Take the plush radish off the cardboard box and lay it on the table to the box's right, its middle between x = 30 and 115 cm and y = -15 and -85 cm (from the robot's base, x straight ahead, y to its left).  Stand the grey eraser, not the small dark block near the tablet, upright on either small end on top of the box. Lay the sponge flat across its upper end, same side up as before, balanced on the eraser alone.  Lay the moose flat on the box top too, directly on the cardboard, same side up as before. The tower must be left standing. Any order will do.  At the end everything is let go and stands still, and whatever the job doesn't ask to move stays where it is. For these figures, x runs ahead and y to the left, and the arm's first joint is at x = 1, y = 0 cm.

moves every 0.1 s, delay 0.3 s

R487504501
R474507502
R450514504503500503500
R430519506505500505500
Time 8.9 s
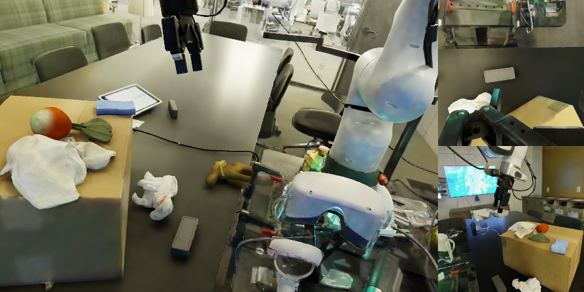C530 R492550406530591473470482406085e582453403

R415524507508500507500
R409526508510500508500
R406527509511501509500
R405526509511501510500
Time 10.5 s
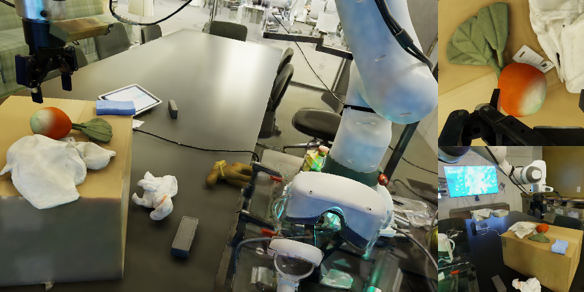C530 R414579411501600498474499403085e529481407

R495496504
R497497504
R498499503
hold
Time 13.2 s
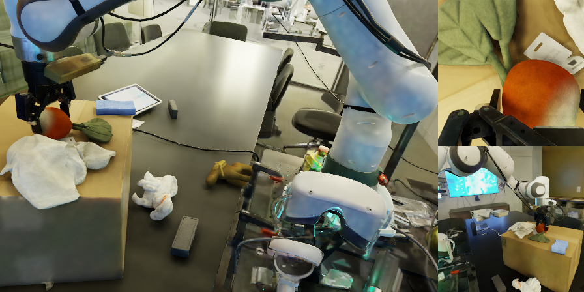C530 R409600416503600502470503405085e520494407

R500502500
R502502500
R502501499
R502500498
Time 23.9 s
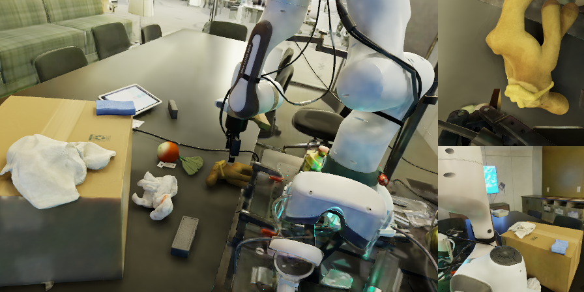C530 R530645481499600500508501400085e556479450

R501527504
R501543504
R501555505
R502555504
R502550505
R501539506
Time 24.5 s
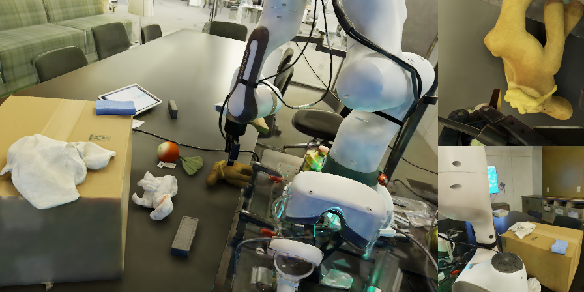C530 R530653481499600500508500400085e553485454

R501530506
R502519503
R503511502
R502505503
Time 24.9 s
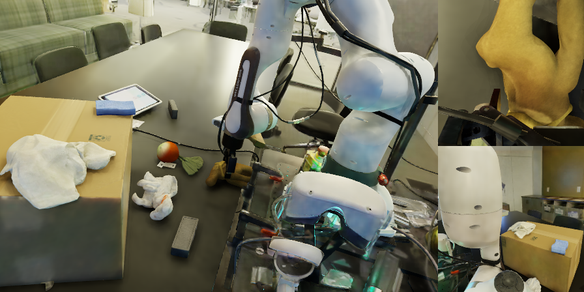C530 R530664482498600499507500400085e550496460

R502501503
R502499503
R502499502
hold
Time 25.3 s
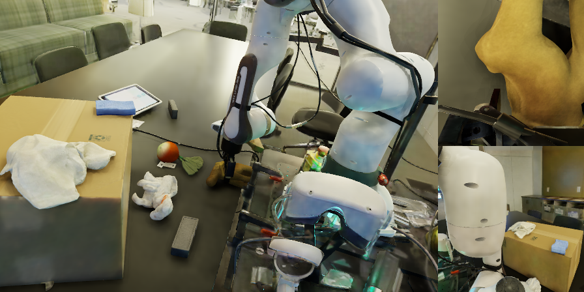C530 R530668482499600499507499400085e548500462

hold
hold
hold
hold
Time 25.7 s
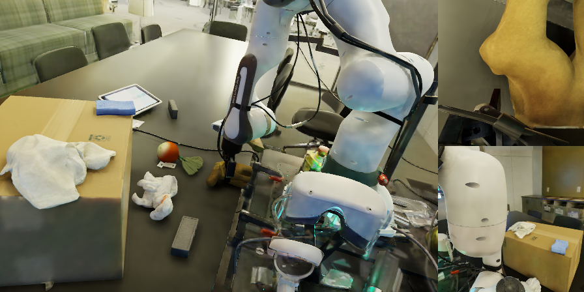C530 R530668482499600500508500400085e548500461

hold
hold
R501499499500501500460
R501499499500501500460
R501499499500501500460
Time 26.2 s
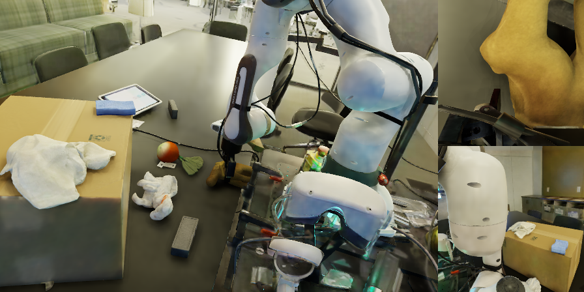C530 R530668482500600500509500400085e547500461

R501499499500501500460
R504487495500501500460
R506475491500501500460
R498458487499501500460
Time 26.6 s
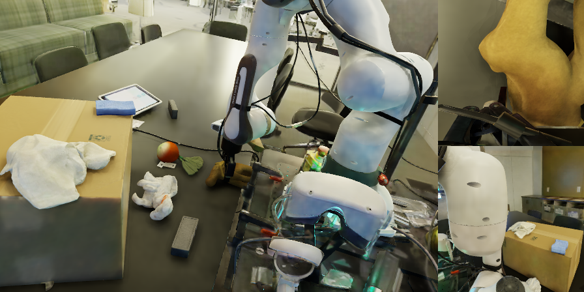C530 R530668483499600501509501400071e547499461

R488442485500502500490
R470427484500507500490
R458417479499511499490
R449412477498518498490
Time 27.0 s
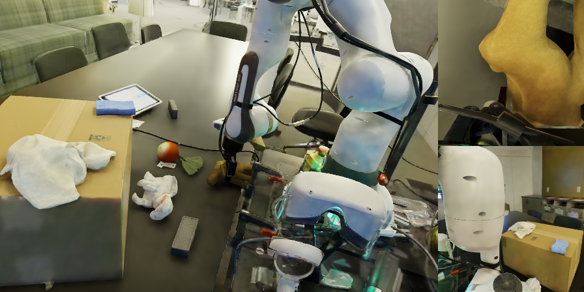C530 R530663481498600501507502400071e548494457

R447410476497523498490
R447411476497528499490
R449414478498531499490
R451417481498533499490
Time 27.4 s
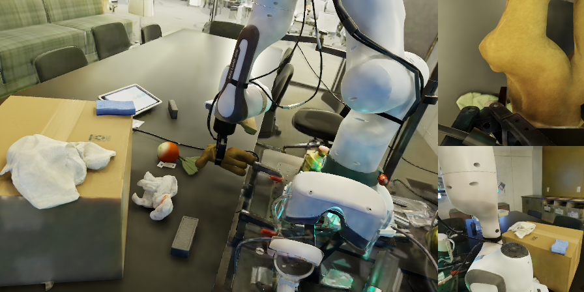C530 R515642478499600502492502400071e550478443

R449419483498534499490
R446421486498534499490
R444422488498534499490
R440427489498534499490
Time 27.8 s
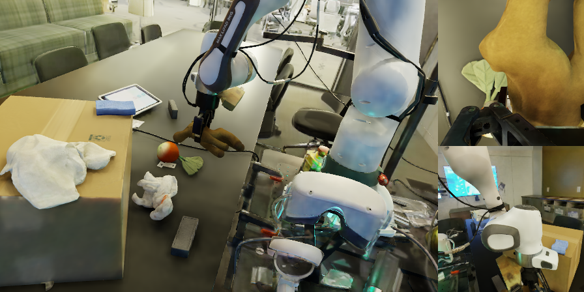C530 R500622472499600503465502406071e554466428

R437432490498534499490
R430444487498534498490
R424455485498533497490
R419469482499533497490
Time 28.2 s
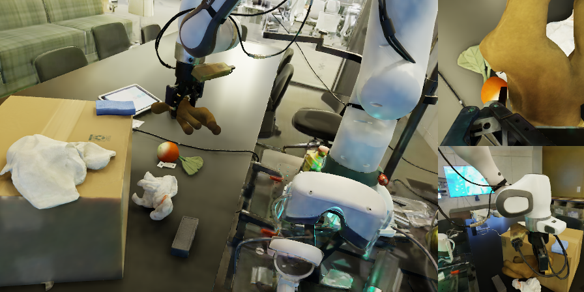C530 R479598467498600502431500428071e559461418

R413481480499533496490
R410493479499533496490
R408500478499533496490
R407505478498532496490
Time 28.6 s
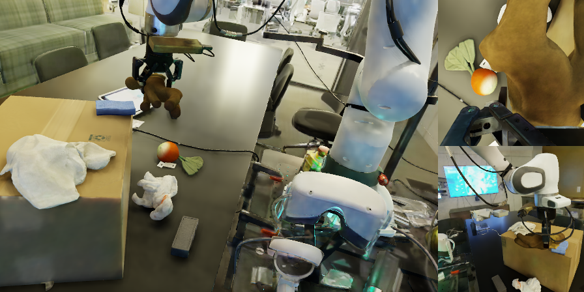C530 R460586461497600502412498452071e555462415

R406508477498531496490
R407514475498527497490
R407519474498522497490
R422528477498515497490
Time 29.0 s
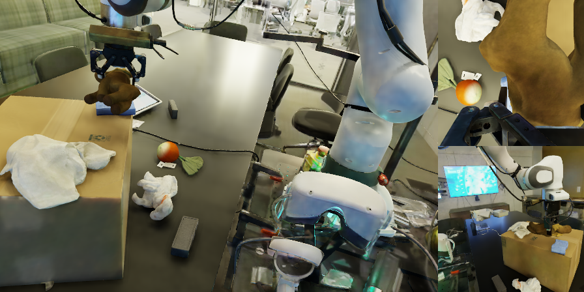C530 R435584452498600502401498484071e541472414

R435536481498510497490
R459539489498505498490
R477538495498503498490
R490529499498501498490
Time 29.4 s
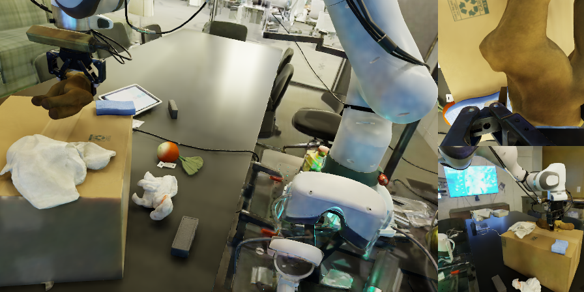C530 R409591443499600503400499507071e524490413

R496520500497501499490
R496509499
R496503498
R496502498
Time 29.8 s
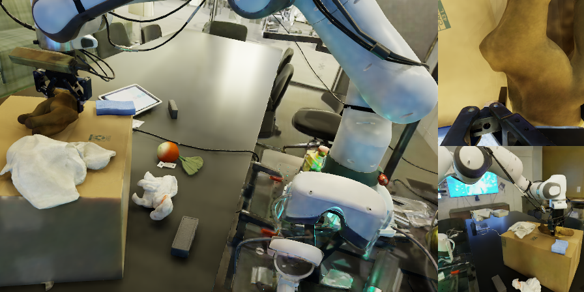C530 R405601442501600503400501509071e517501413

R496502498
R496502498
R496502498
R497503499
R498503499
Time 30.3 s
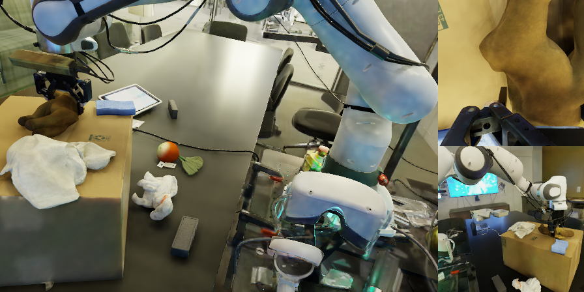C530 R405602442501600502400501509071e517502413

R500502500
R501502500
R502502500
R502502500
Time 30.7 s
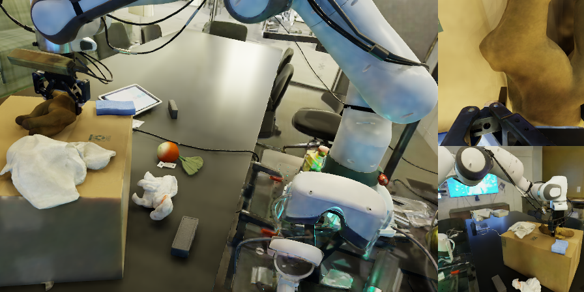C530 R404602442500600501401500510071e517503413

R502502500
R502502500
R502502500
R502502500
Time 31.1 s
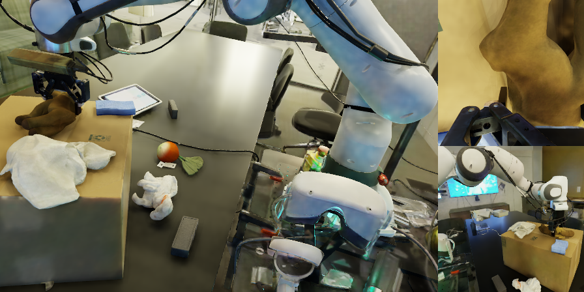C530 R404602442500600500400500510071e516503414

R502502500
R502501500500500499514
R502501500500500499514
R502501500500500499514
R501500500500500499509
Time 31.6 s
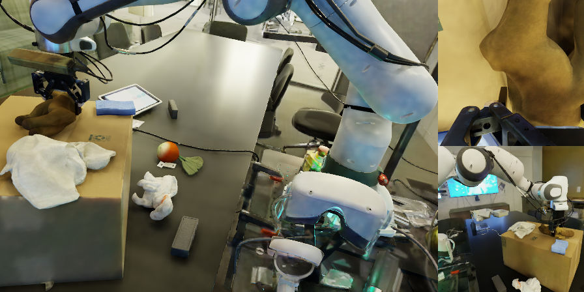C530 R404602442500600500400500509071e516503414

R499481499
R498462499
R500442498
R504428498
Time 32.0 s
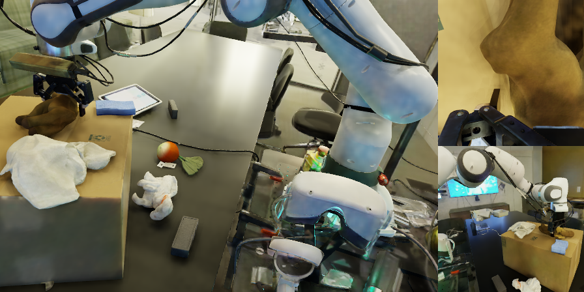C530 R405605442502600500400502509085e516504414

R521433494502500501500
R537445490
R562467482505501499500
R581484476507501498500
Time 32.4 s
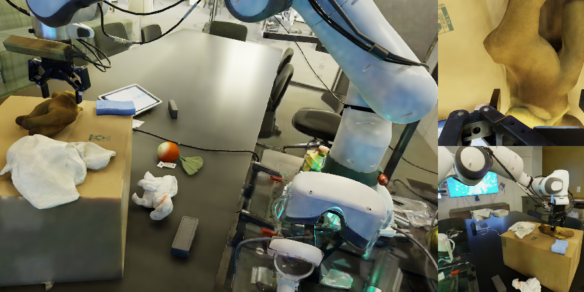C530 R403590441501600499400501509085e519498413

R595498470510502499500
R606507466512503499500
R617518462513503498500
R627531461512503497500
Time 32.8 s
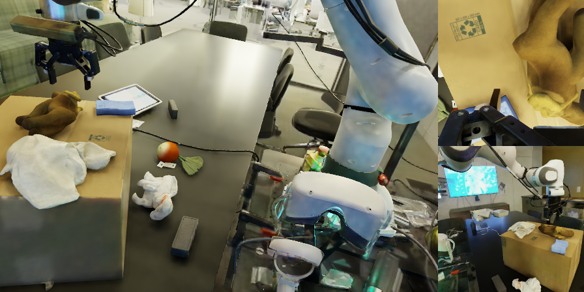C530 R413582438501600502400501508085e526486410

R630541460512503497500
R626543460511503498500
R612538458511503501500
R600532457511502503500
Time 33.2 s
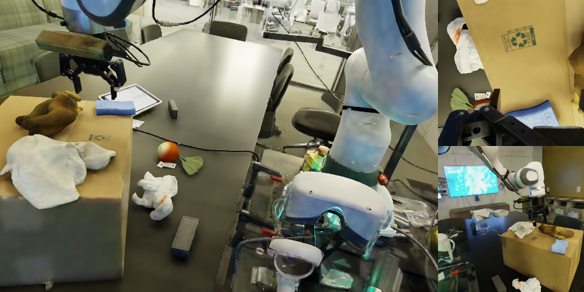C530 R435585429503599515400502509085e541470403

R589532455510502504495
R582535453510502505495
R574542452509502505494
R567548450509502504500
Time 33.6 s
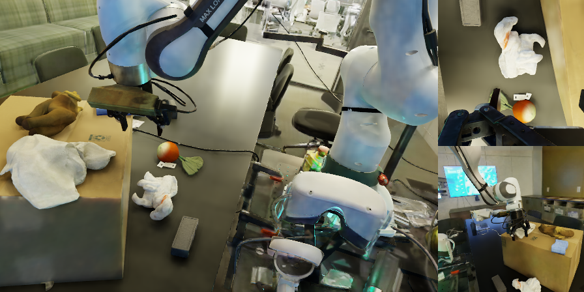C530 R469601417510595530401506512084e553462398

R556557449509501504500
R546566450509501503500
R530578454508501503500
R519586459507501502500
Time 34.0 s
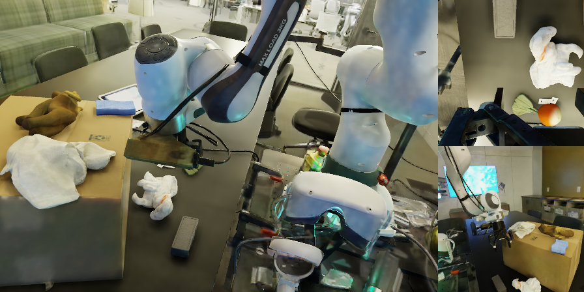C530 R488613406510591540401505514078e554462393

R505586472505501503500
R495584482503501503500e453569440
R491563491501500503500e470555450
R490542497500500503500
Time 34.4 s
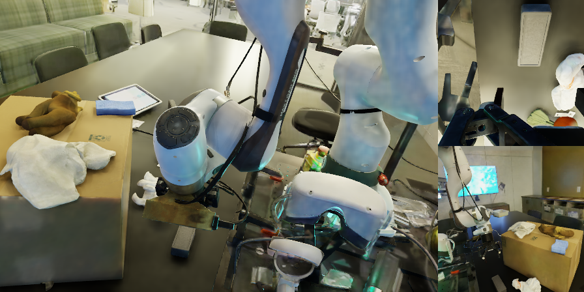C530 R500636393511586549401503516078e542473380

R491521497500500504500
R492508496498500504500e505510477
R494500496498501504500e509502483
R497497495497500503500
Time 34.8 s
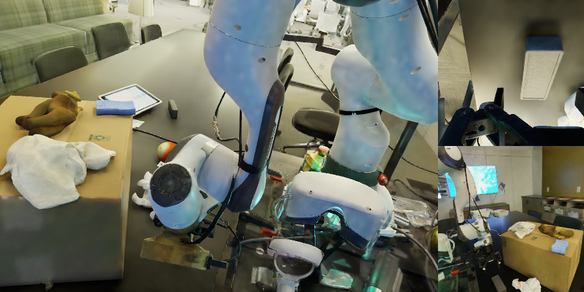C530 R499652392511585552401504516078e533486369

R499497494497499503500
R499498494497499502500
R500498496497499502500
R502498497
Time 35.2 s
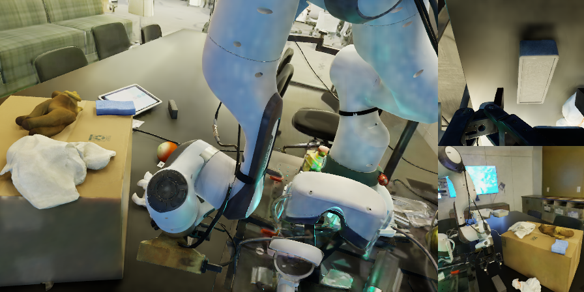C530 R498653392511585552401502517078e533489365

R504498498
R504498498
R503497499
R501497499
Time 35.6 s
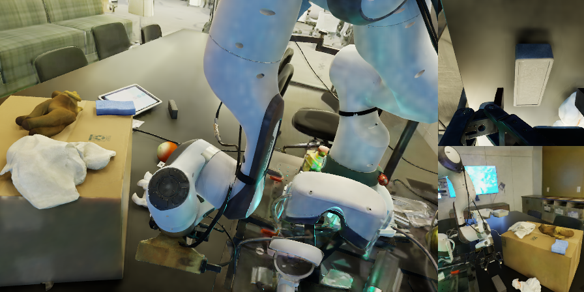C530 R497654391508586550401500516078e534489364

R500497500
R500496499
R500497499
R500497499
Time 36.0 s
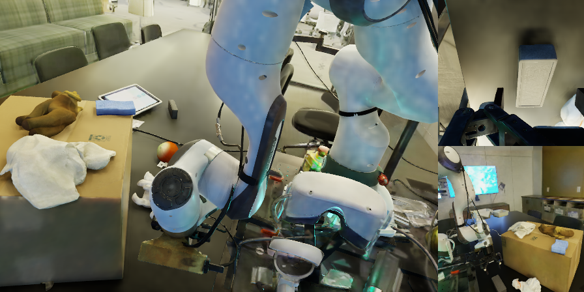C530 R498654391508586550401500516078e534489363

R501498500
hold
hold
hold
hold
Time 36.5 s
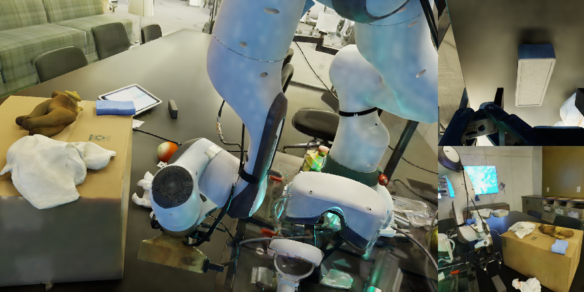C530 R498653391508586550401500516078e535488363

hold
R499502501
R499503501
R499506503
R498509504e502512484
R498514506e501517480
R497518506
R497526507
R497531508
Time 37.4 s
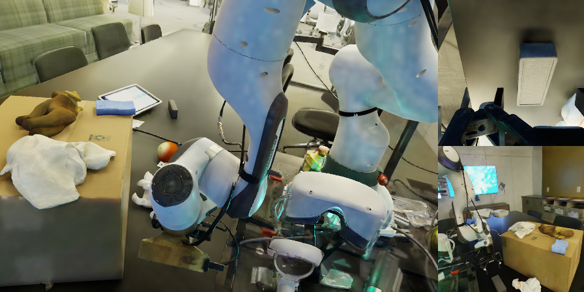C530 R498653391509586549401501517078e535489363

R495536510e490540477
R493541510e490545476
R492539509
R492537507502498501500
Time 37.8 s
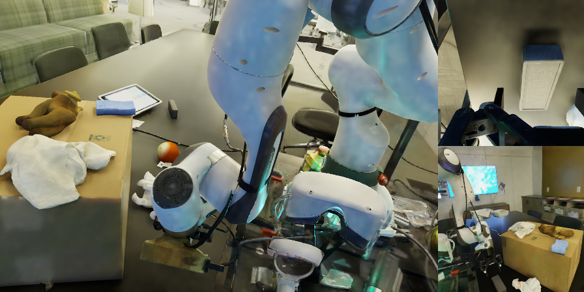C530 R499658393510587549402502518078e534494359

R492528505502498501500
R491520503e497524488
R491514500
R492510499
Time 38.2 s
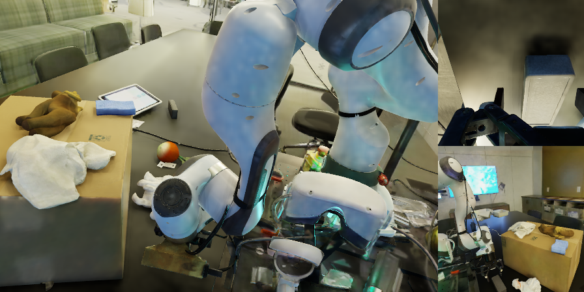C530 R500665395511586549402502518078e532500356

R493509499
R494509500
R495509501
R496507501
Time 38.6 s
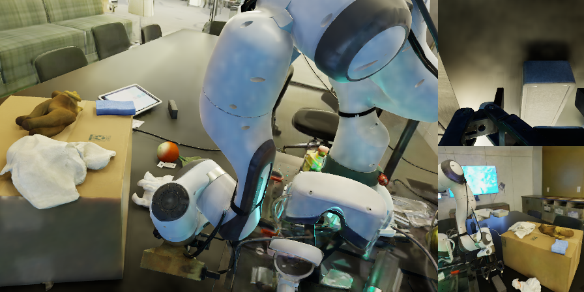C530 R499667396511586549402502518078e532503354

R498505501
R499502500
hold
R500498500
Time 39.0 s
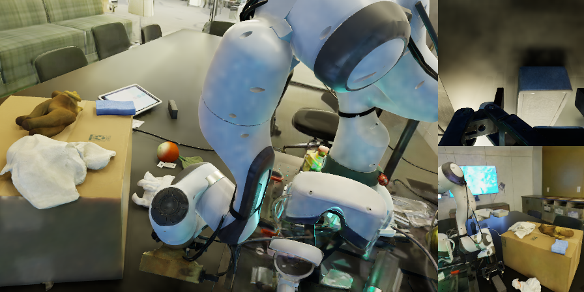C530 R498669396509586550401501516078e531506353

R501497500
R501497499
R501498499
R501498499
R501498499
R501498499
R501498499
R501497499500500500460
R501497499500500500460
R502498499500500500460
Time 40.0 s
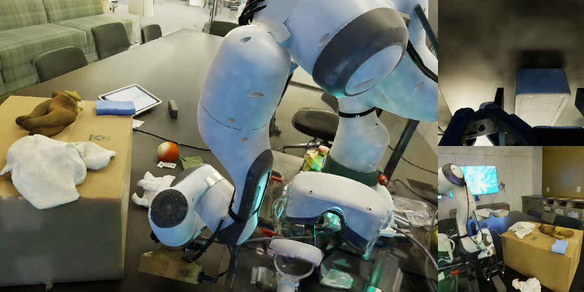C530 R497669396509586550401501516078e531507352

R502498500500500500460
R503498500500500500460
R503499501500500500460
R505494501500500500460
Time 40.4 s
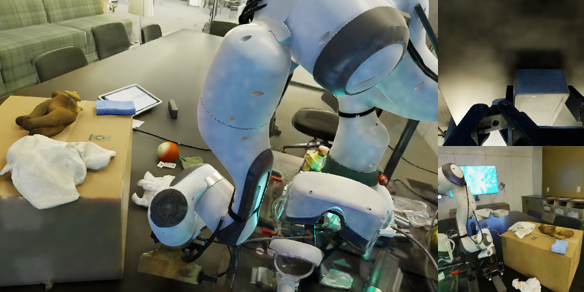C530 R497669396508586550401500516054e531506353

R505489501500500500460
R508470501
R510454502499500501490
R506432508493499500490
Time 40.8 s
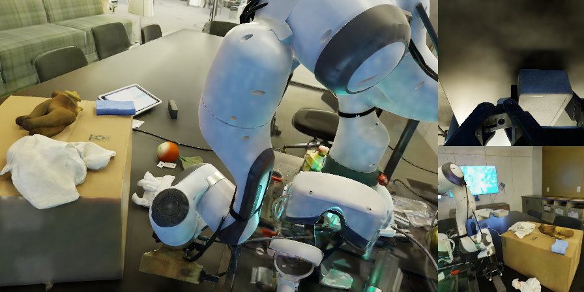C530 R498669396509586550401501516049e532505353

R501417512487497499490
R492408517477495499490e530402588
R486405520469494498490e537401617
R481408521464494499490
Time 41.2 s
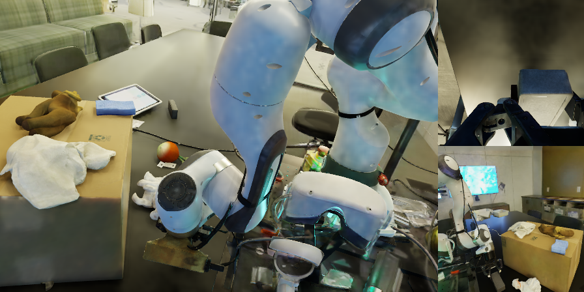C530 R499658397508587549401500516049e536495356

R478413520463494500490
R483434514473495501490
R483438512476494500490
R482441507475493499490
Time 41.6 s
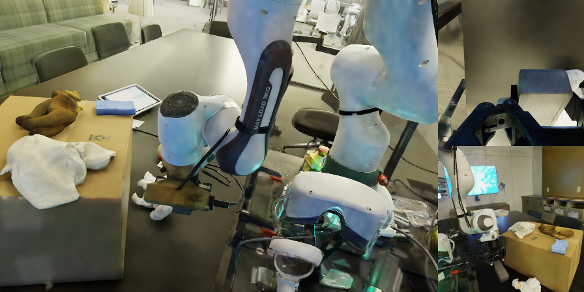C530 R493631403508598519401506510049e545470383

R475436506470493498490
R465428512466492499490
R457423517464492499490
R452423518463492500490
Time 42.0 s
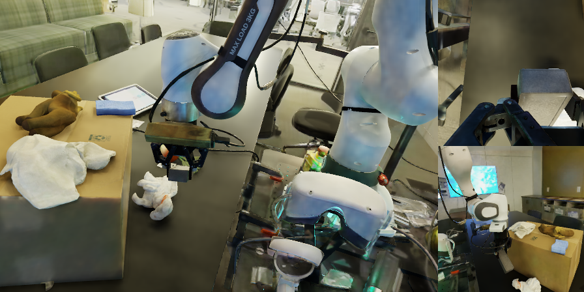C530 R489614407508599494400508503049e558460402

R449428519464492500490
R447434520465492499490
R442444522466492499490
R437452524466492498490
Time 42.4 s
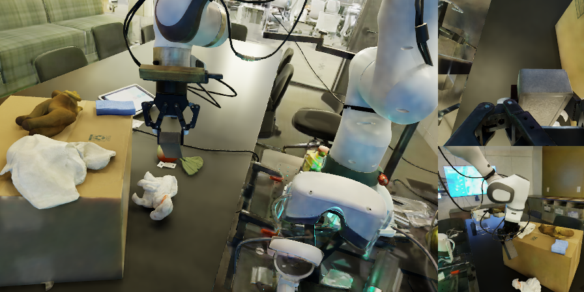C530 R481593410510593463401508494049e563458407

R431467527468492497490
R427477529470492497490
R425495529475493497490
R425508528479493497490
